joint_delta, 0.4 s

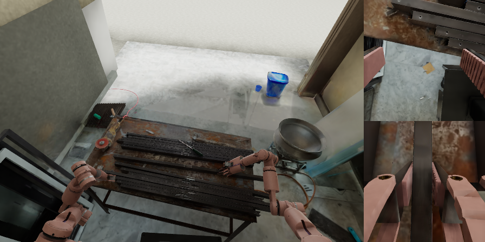R joints -55 77 105 -61 44 95 -84, 522 -223 41, 8 54 -84, 99 -11 3, 18. L joints -111 -75 102 -140 -29 137 -50, 382 443 147, 25 1 -97, 3 -100 -1, 81. Camera -56 25 1187, 66 1 -75, 4 -100 3

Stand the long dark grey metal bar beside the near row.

R460495509428517527531486
